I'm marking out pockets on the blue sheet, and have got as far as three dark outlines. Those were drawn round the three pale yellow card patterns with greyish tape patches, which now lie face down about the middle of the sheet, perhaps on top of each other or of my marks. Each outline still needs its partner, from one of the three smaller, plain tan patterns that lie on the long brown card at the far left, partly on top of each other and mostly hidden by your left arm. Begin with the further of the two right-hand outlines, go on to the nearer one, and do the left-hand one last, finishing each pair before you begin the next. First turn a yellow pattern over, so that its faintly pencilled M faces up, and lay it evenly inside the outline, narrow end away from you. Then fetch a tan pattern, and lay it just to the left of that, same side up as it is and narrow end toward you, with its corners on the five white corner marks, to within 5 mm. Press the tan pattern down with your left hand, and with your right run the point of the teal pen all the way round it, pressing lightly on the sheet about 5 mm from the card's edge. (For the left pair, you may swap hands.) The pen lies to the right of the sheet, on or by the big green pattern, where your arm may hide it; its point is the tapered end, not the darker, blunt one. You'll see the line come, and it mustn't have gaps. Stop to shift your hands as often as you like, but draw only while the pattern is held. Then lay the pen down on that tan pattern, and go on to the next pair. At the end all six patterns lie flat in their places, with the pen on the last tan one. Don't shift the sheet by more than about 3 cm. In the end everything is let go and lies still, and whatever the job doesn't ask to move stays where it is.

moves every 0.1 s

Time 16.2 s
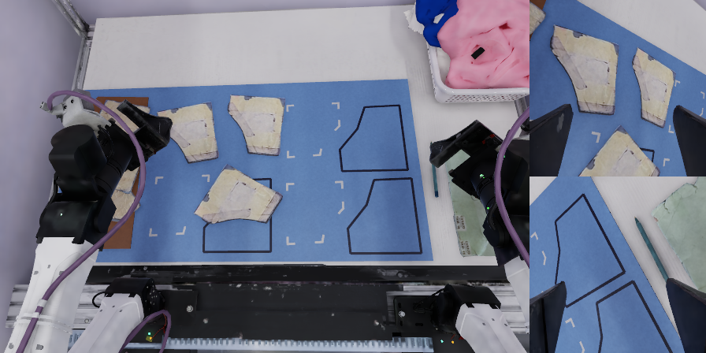C571 R582678317513559580581540457089 L433669327504545589583448522089

R486502505498498499500
R472505509495497499500
R471505510495497498500
R472499513496500497500
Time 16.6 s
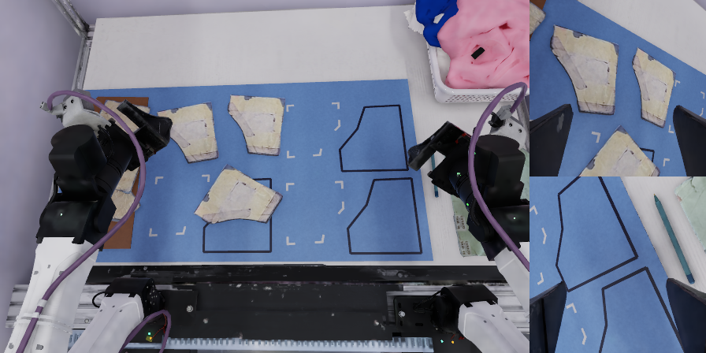C571 R572684317506565576585536462089 L433669327504545589583448522089

R476493517498503497500
R470488521500503496500
R477489519501503497500
R478493518500504496500
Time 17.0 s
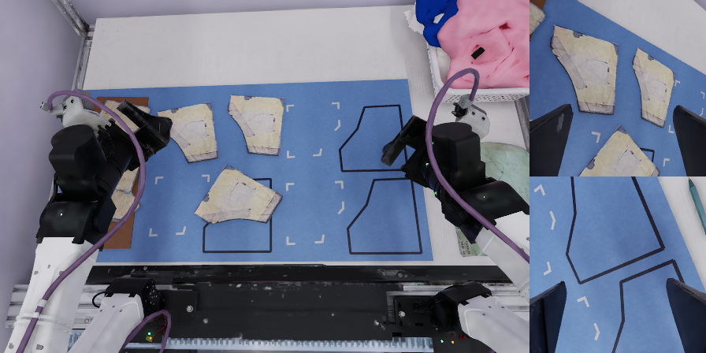C571 R561685320504569572588531465089 L433669327504545589583448522089

R477493519500504496500
R468492522499503495500
R473492518500502496500
R475493518500503495500
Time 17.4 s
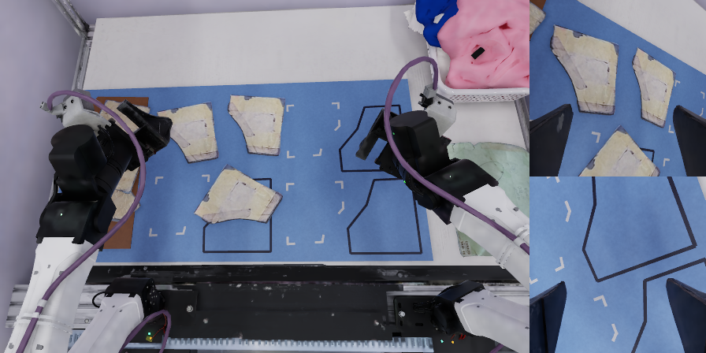C571 R550687324504572569591526467089 L433669327504545589583448522089

R476495518500503494500
R469496521500502493500
R474496517500502495500
R475496516501502494500
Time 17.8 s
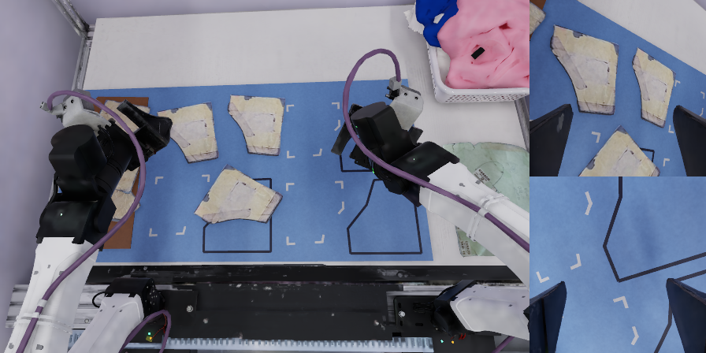C571 R539689327505574567593520470089 L433669327504545589583448522089

R475496517501502493500
R468497521501500492500
R473497517501500493500
R475498515501500493500
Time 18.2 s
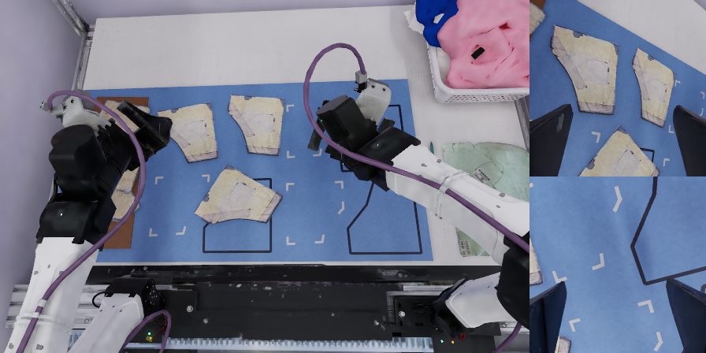C571 R528691331506576565595515474089 L433669327504545589583448522089

R475498516501501492500
R467499520501500491500
R474499516501500492500
R475502514501499491500
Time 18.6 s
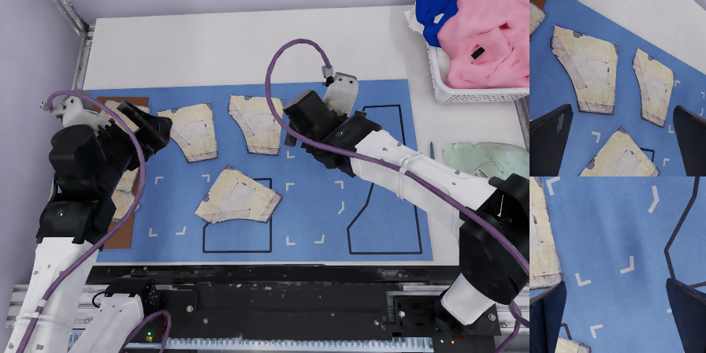C571 R517693335507576564597509478089 L433669327504545589583448522089

R477501514501500490500
R468501519502499490500
R477501516503499491500
R477504512502498490500
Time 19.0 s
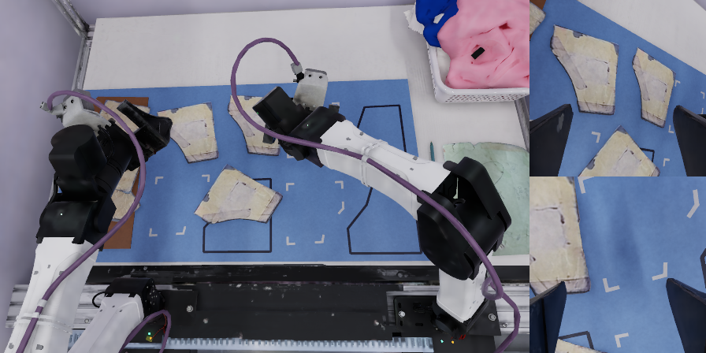C571 R506696338509577564598503482089 L433669327504545589583448522089

R478504512502498489500
R468503518503497488500
R478503514503498490500
R481507510503497488500
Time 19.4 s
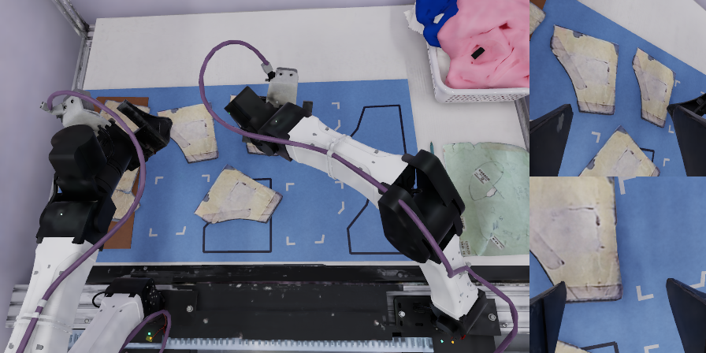C571 R495700342510576564599498487089 L433669327504545589583448522089

R485507510503497488500
R481505514504497489500
R485505513504498490500
R491507507503498491500
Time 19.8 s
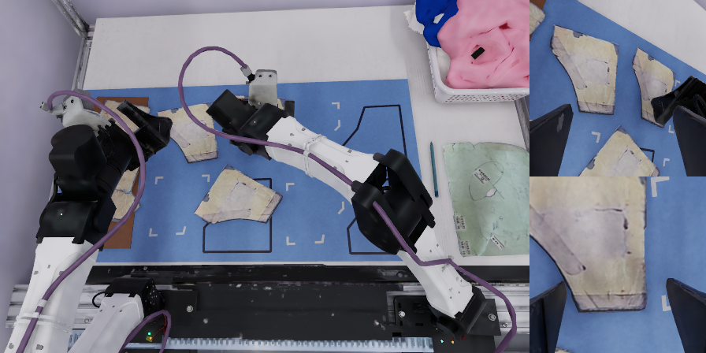C571 R487704344511575565599493491089 L433669327504545589583448522089

R496505506503499492500
R498504507504500493500
R498502508504501493500
R498501507504501494500
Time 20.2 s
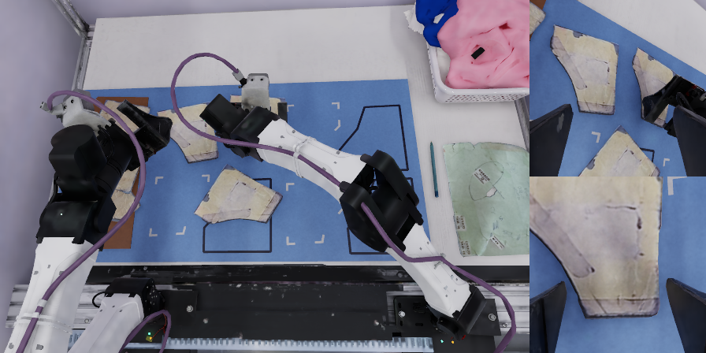C571 R485708345512575565599490493089 L433669327504545589583448522089

R499500507504501494500
R500500506504501494500
R500500507504501495500
R501499506504501495500
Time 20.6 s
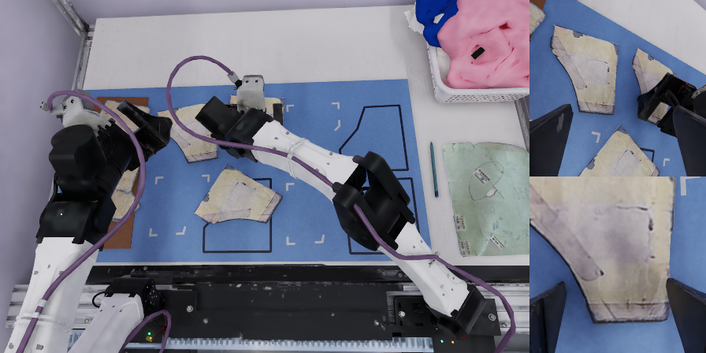C571 R483710345513574566599489494089 L433669327504545589583448522089

R503498505504501495500
R503495506504501496500
R503493506504501496500
R504493506504501496500
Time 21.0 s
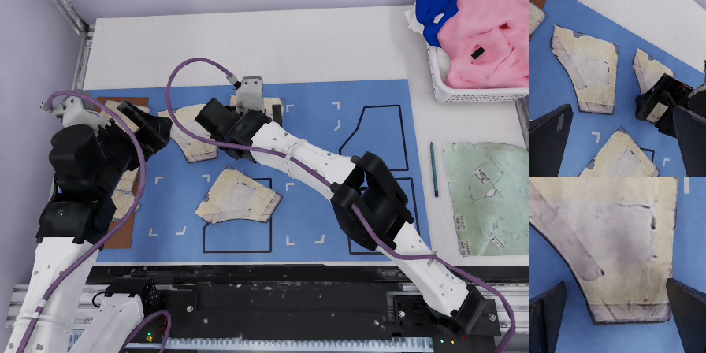C571 R483710345513574566599488494089 L433669327504545589583448522089

R504493506504501496500
R504495505503501496500
R503497503502501497500
R502499501
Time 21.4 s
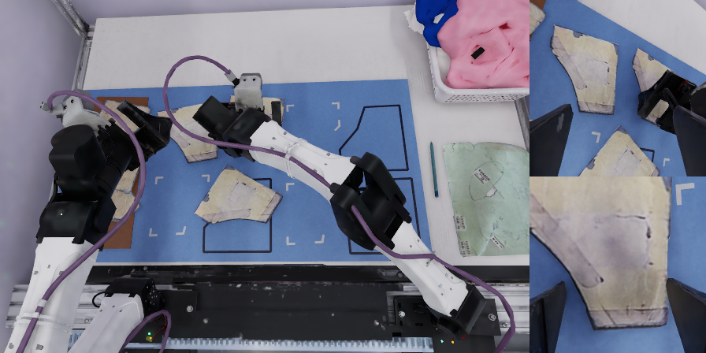C571 R483709347515572568599486493089 L433669327504545589583448522089

R502501499
hold
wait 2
R500502496
R499504492499499499500
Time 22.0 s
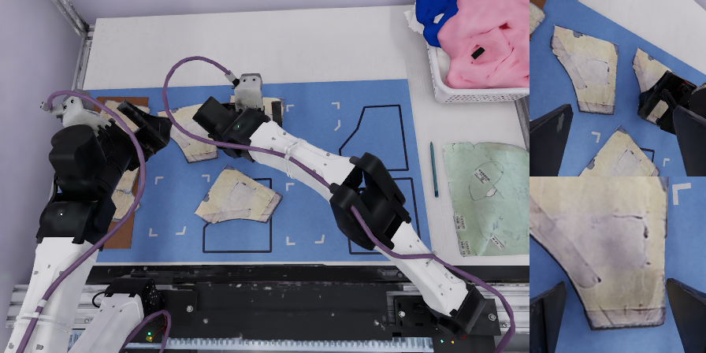C571 R484709347516571568599485493089 L433669327504545589583448522089

R500508492 L504501500503504503477
R501511492498499498500 L508502499506509506477
R503514493498500498500 L512502499510514510484
R503515495497500500500 L515496500516519512500
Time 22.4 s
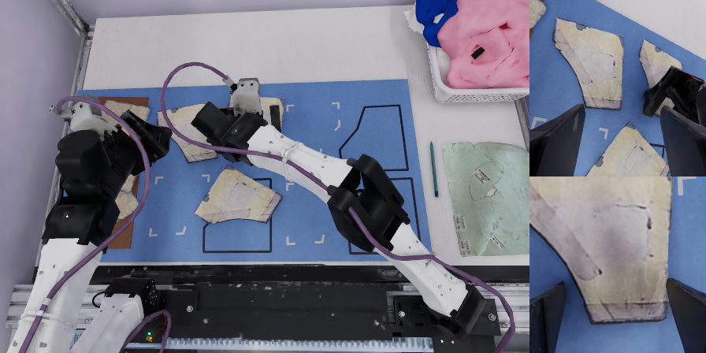C571 R483710345516572568598483494089 L434674326507546589586452518066

R513515497497493500500 L519488502520522514500
R523515499497485500500 L521485503522524514500
R529515499496479499500 L522484504523524515500
R532513501494476497500 L523485503523525515500
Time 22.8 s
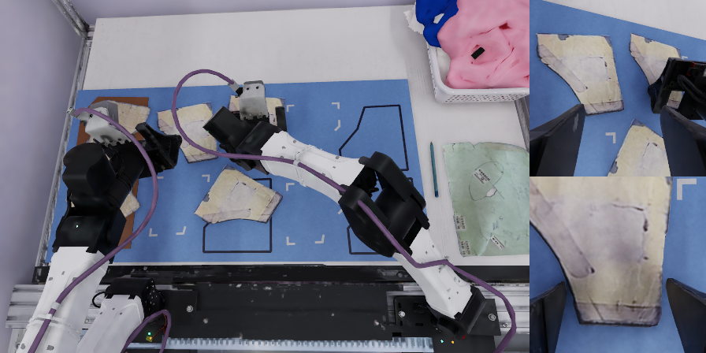C571 R486711345507570571599487503088 L437676326520536591592462495066

R532513503493476495500 L523485502523525515500
R532513504494478495500 L523484502524526515500
R525504505496484496500 L523484501524526515500
R518495505499490497500 L523485501524526515500
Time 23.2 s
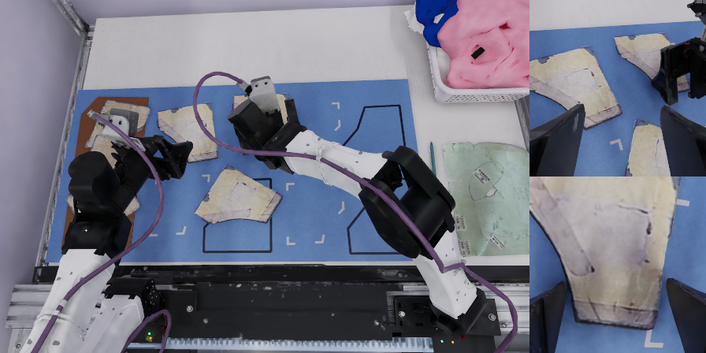C571 R491711347495570571597487520089 L442676327537526589592476469066

R513483503499494497500 L523488501523526515500
R511471501499496498500 L522490500523525516500
R510471500498497499500 L516490500518519512500
R510474491498499505500 L515489500518518511500
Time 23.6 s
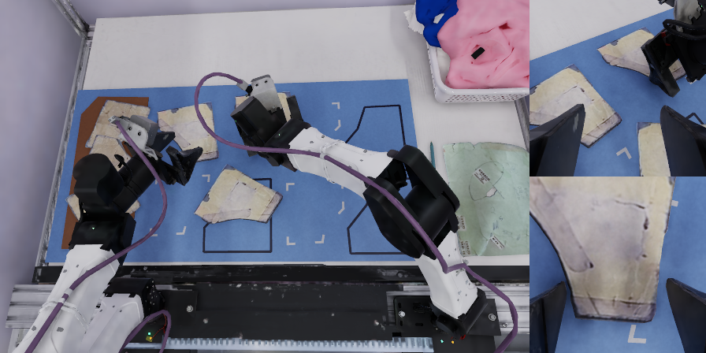C571 R494710346497572569595482524089 L447675328552519583585492448066

R506477485499501512500 L514490500518517510500
R503479483499501515500 L513493500516515510500
R497486488500501516500 L511495498514514509500
R490491496501501516500 L510493499514513508500
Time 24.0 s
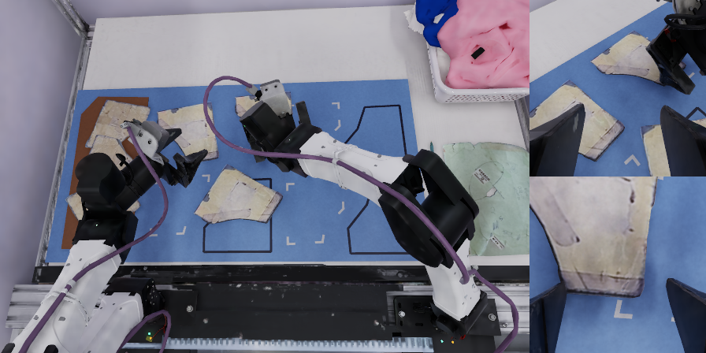C571 R498709341496574567596484524089 L451675329561515578578505437066

R489496498501501515500 L510493499513512507500
R490496499501501513500 L509495499511511506500
R490495500502500513500 L507495499509509506500
R491496498501500511500 L506495499508508505500
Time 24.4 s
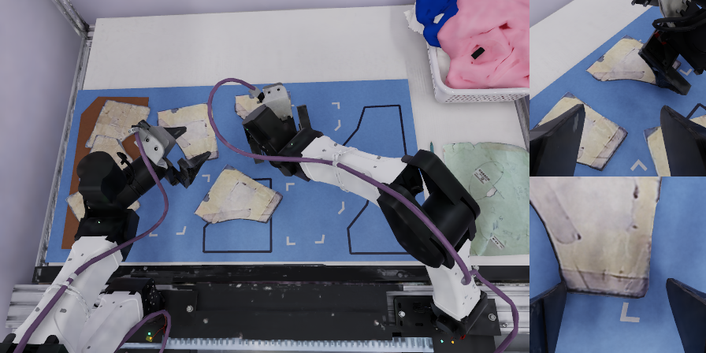C571 R498710341493573568597489522089 L453674329567513573572513432066

R493495498500499510500 L507496499509509506500
R493494497499499509500 L509496499510511506500
R494495497499499508500 L509496499511511506500
R494494497499499508500 L508494499509509505500
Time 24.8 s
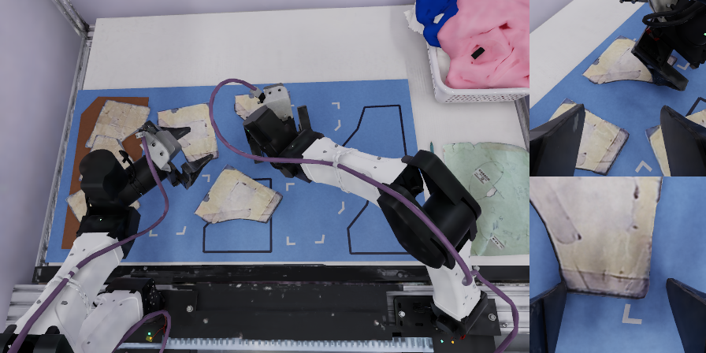C571 R497710341492572569597490522089 L454675330572513568566520427066

R494494497499499508500 L505492499508506503500
R495494497499499507500 L504492499506505502500
R496493499499499505500 L503492500505503501500
R497492502501500504500 L503493500504503501500
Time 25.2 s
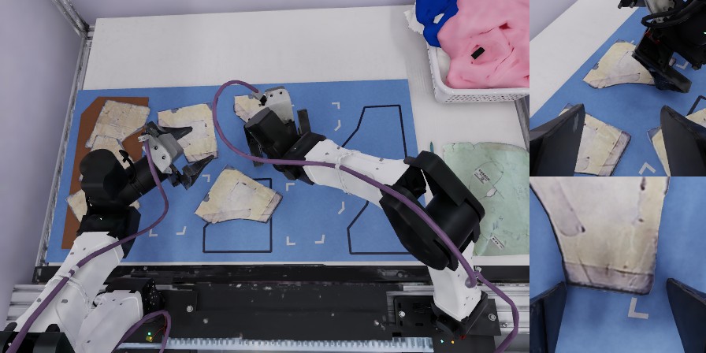C571 R496711339488573567597495523089 L455675329574513567563524426066

R498491505502501503500 L502493501504502500500
R499492505 L501494501
R500495504 L501495501
R500498502 L500498501
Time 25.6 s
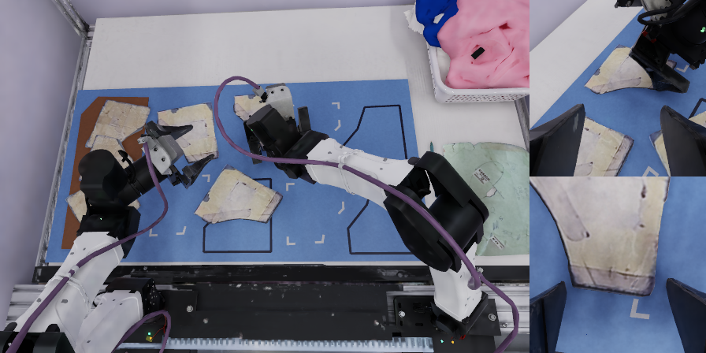C571 R496709340486572568597498523089 L456673330575510566562526426066

hold
hold
hold
hold
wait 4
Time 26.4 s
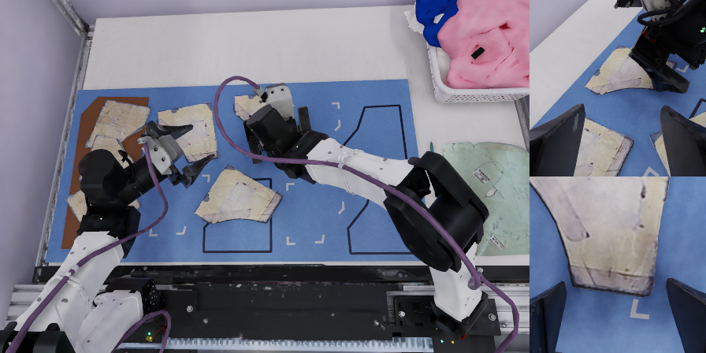C571 R496709340486572568597497523089 L456673330575510566562526426066

R499500503500504499500 L503500500502503503500
R496499506500507499500 L506502499505507505500
R496499505500507499500 L511503498508512508500
R497504502499505499500 L514503497511516510500
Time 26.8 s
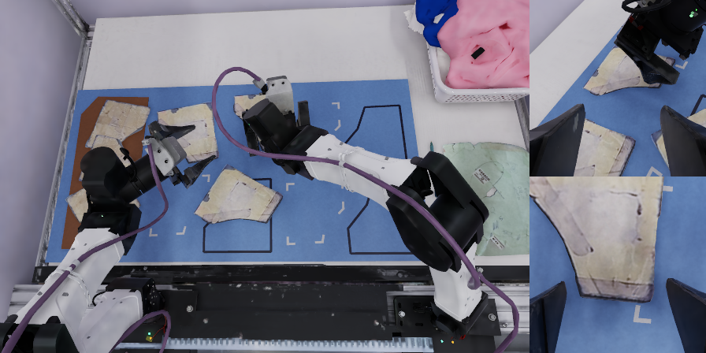C571 R494704343488569571599500517089 L457674330578512562557531423066

R502515497497502496500 L516501496514519512500
R504520494495501495500 L517501495515520513500
R503520494495500495500 L519503493515521513500
R502520494496500495500 L519506492514521513500
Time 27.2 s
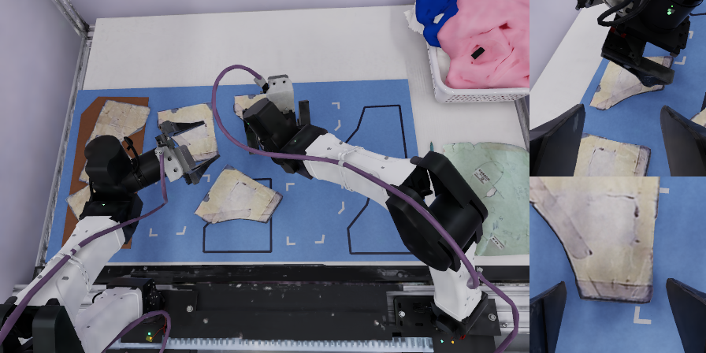C571 R495705343490570571599499515089 L461673331586513550539548421066

R502517495496499496500 L514507492509516510500
R501513496497499497500 L513507491508515509500
R499507498 L512507491507514508500
R497504500 L513508491506514508500
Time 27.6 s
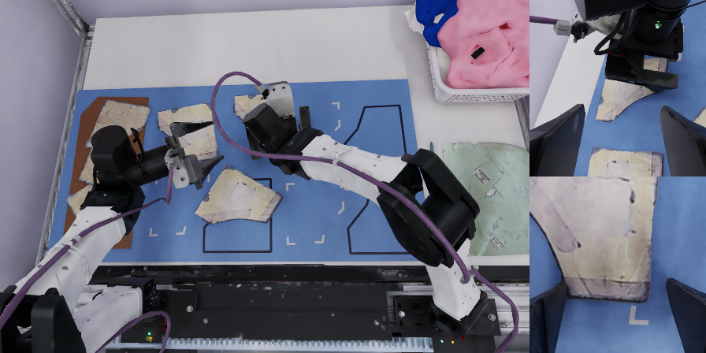C571 R496710342493573568599496515089 L465673331590516541524559423066

R497506500 L513509491505514508500
R497507500 L512508490505513508500
R497507500500499501500 L511507490504512506500
R497506500 L508507490501509504500
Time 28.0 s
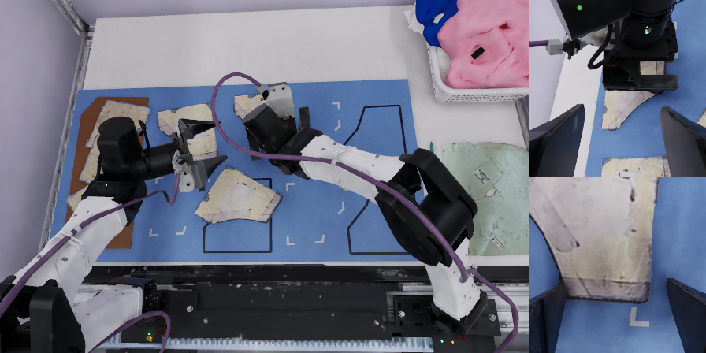C571 R496711342493573568599495515089 L468673332592520533512566426066

R497506499 L506507491499506502500
R497506499 L505506491498505501500
R497506499 L504504492498504500500
R497506499 L504503492497504500500
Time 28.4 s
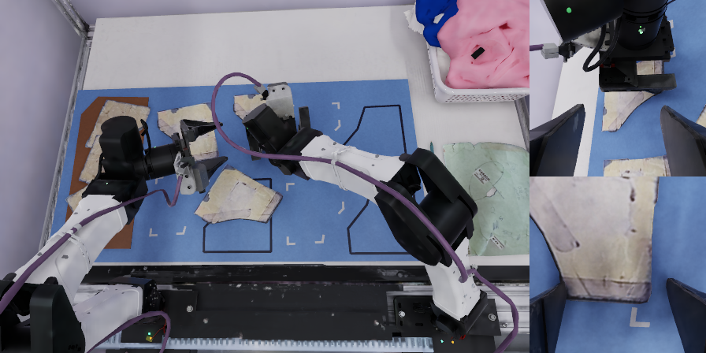C571 R496711342493573568599496515089 L468674331593521531509567427066

R498506499 L504503492496503500500
R498506499 L504503493497503500500
R499506498 L503501495
R500506497 L501500498
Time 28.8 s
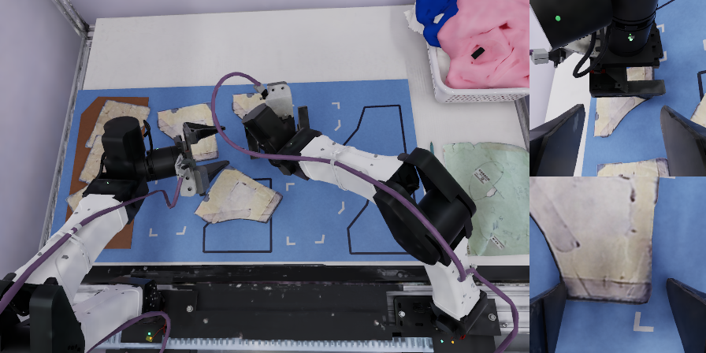C571 R495711343492572569599497515089 L469675329593522528507565425066

R501506496
R502506496
R502505496
R502505496
R502505496
R502505496
R502505496
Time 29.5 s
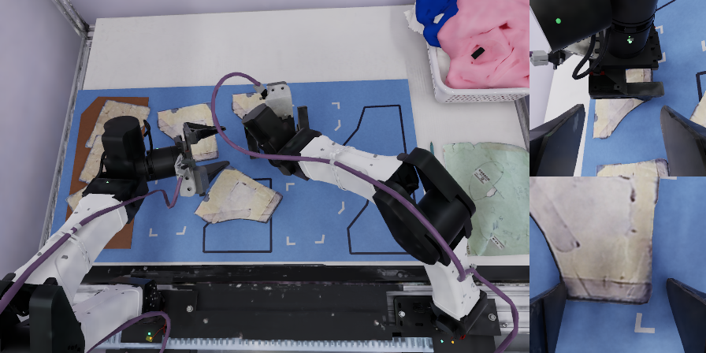C571 R495711343492571569599497515089 L470675329593522528507565425066

R501498496
R501491496
R498491497
R495491498499499499500
R493491499
R493491500
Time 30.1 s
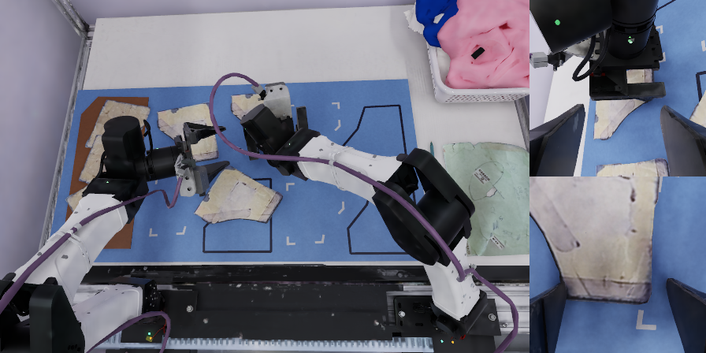C571 R494711342492572569599496516089 L470675329593522528507565424066

R495491501
R496491501
R497491502
R497491502
R497491502
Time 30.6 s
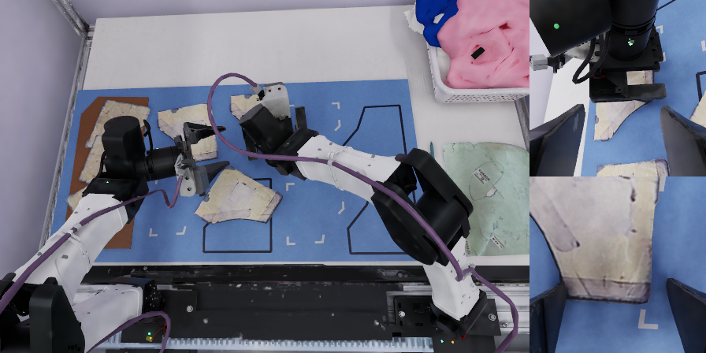C571 R494711342492573568599496516089 L470675329593522528507565425066

R497492502
R497492503
R497492504
R497492505502501502500
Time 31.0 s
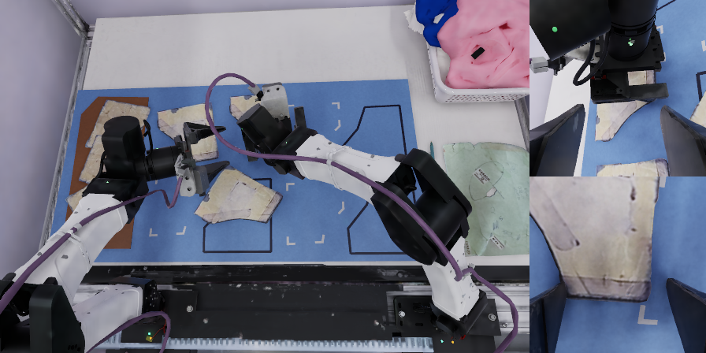C571 R494711341493574567598494517089 L470675329593522528507565425066

R497493505502501503500
R497493505503501503500
R497494505502501502500
R497494505502501502500
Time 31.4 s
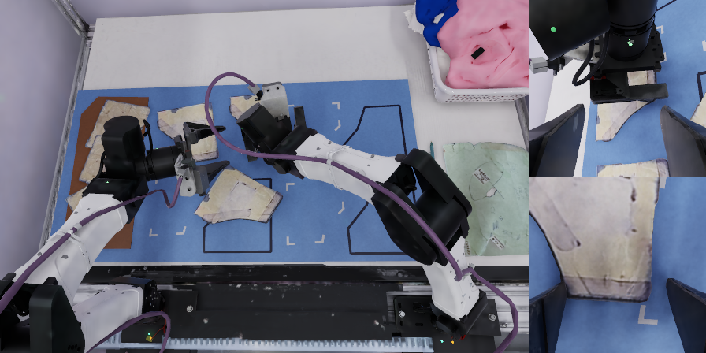C571 R494710341493574567598495517089 L470674329593522528507566425066

R498494505502501502500
R499496503
R500498502
R499498502
